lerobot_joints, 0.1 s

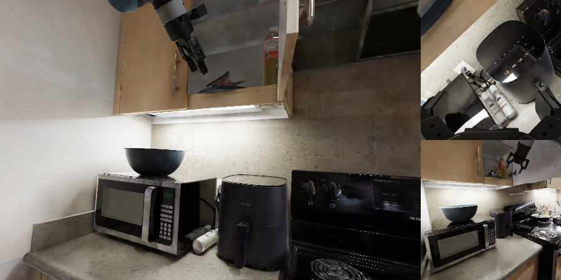R joints -189 -103 79 -114 -93 38, 527 38 653, 72 -16 -68, -56 -71 -42, 85. Camera -30 -256 376, 91 40 9, 40 -92 4
{"j1.pos": -189.2, "j2.pos": -103.0, "j3.pos": 79.4, "j4.pos": -113.9, "j5.pos": -92.6, "j6.pos": 37.5, "grip.pos": 100}

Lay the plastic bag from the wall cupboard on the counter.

{"j1.pos": -185.0, "j2.pos": -92.8, "j3.pos": 66.6, "j4.pos": -123.5, "j5.pos": -97.3, "j6.pos": 40.7, "grip.pos": 100}
